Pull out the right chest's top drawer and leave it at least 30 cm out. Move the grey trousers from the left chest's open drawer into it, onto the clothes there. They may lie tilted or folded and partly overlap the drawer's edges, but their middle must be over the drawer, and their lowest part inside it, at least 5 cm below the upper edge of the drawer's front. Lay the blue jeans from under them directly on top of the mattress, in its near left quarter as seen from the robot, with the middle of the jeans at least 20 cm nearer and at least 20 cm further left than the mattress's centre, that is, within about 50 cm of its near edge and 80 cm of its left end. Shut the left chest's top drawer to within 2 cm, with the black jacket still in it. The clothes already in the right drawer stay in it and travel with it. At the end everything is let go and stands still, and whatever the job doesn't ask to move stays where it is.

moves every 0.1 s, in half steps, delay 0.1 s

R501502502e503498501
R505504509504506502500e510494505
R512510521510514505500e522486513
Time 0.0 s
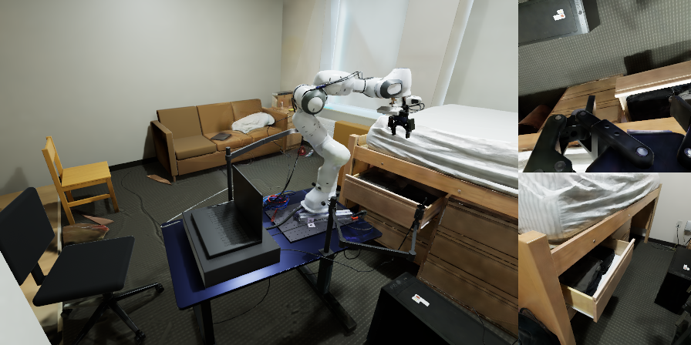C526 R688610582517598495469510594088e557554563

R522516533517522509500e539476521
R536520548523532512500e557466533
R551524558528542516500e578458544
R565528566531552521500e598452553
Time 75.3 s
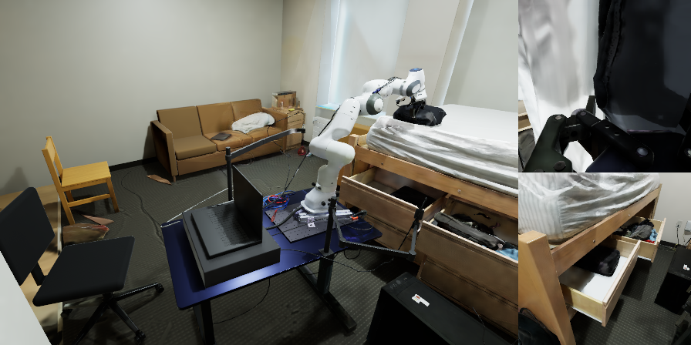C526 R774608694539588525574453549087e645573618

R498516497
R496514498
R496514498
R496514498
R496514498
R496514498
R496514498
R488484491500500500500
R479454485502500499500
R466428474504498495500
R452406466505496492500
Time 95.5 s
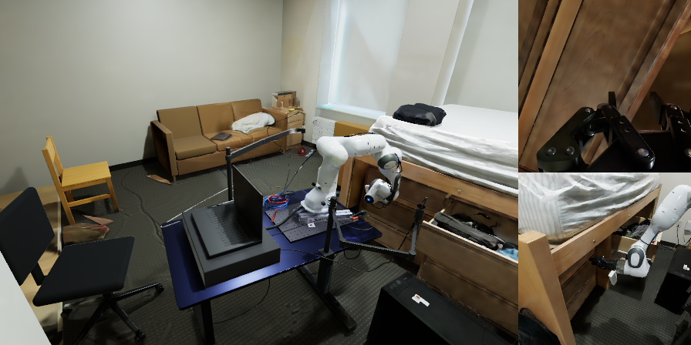C526 R751742697569509572476409534048e675635598

R465458484497500499535e512454458
R466462483497500499526
R466466483496500500518
R465466484496498500509
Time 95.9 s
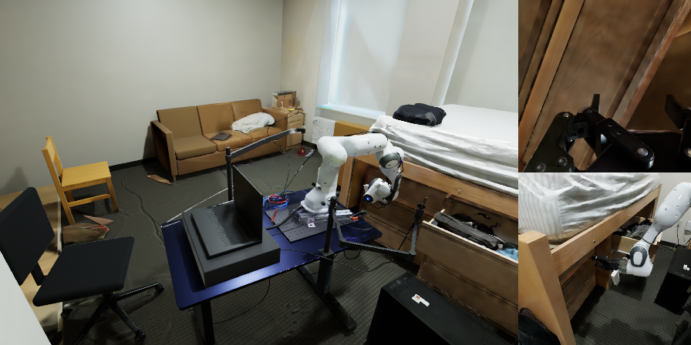C526 R748741694569511572478409534086e676632595

R467464487
R471464492
R476464496e507466470
R479464496e507470473
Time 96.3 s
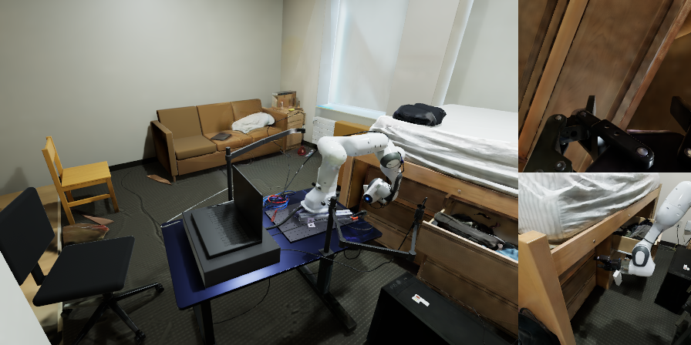C526 R746741693568512572479409535087e676630593

R482466497
R483468499
R483468499
R481472500
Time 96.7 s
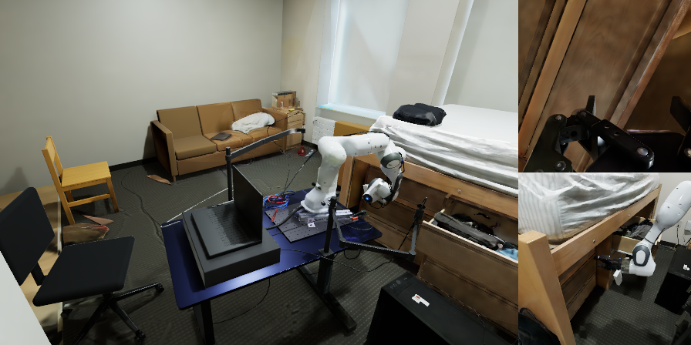C526 R746740693569511572478409535087e676630592

R481482500
R481494500
R486502499
R491504501
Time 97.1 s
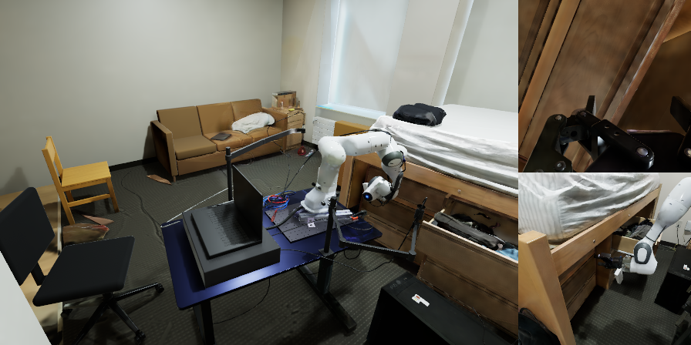C526 R744736693568512572477409536087e677627590

R498504501
R504504500
R507502500
R507502500
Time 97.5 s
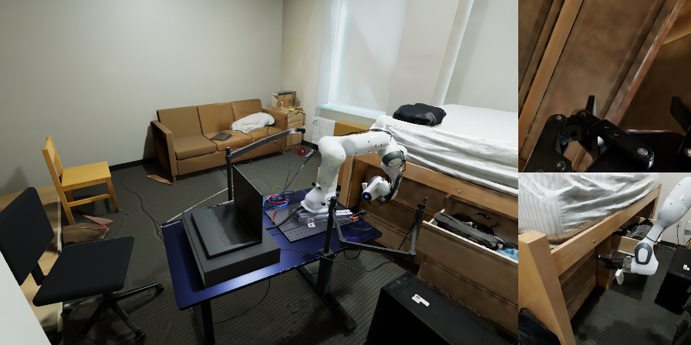C526 R743737693568512573478409536087e677626590

R507502500
R507502500
R507502500
R507502500
R504504500
R503504501
R501504502
R500506500
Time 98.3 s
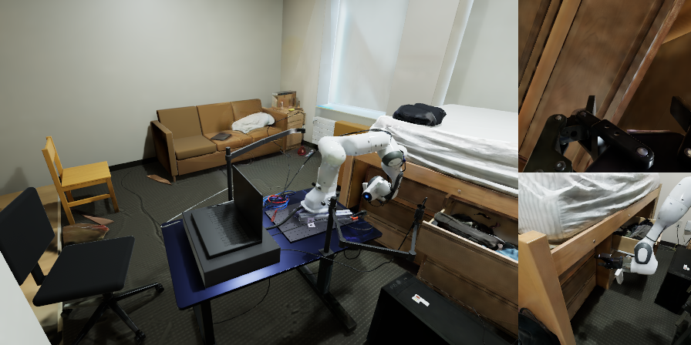C526 R744736693568512572477409536087e677626590

R500506500
R500506500
R500506500
hold
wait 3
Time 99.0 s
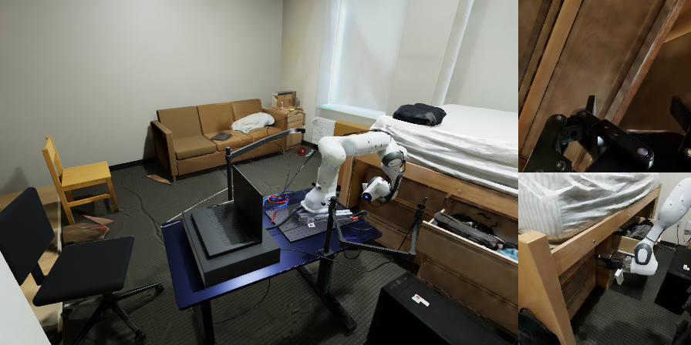C526 R744737692568512572478409536087e677627590

hold
hold
hold
hold
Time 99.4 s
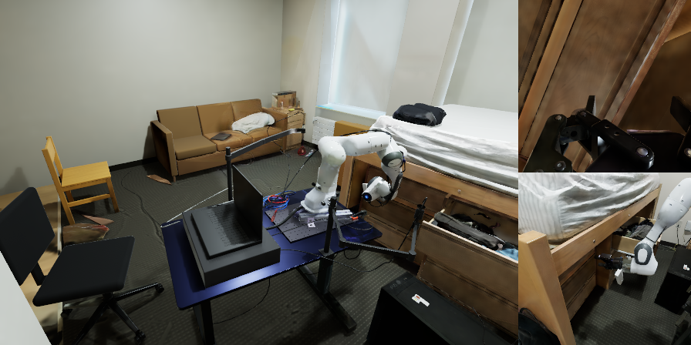C526 R744737692568512572478409536087e677627590

hold
hold
hold
hold
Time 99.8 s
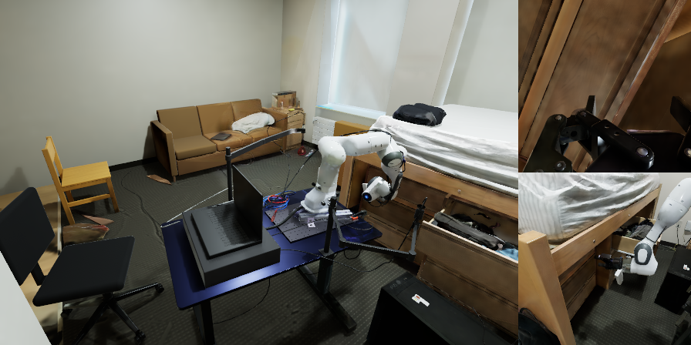C526 R744737693568512572478409536087e677627590

done
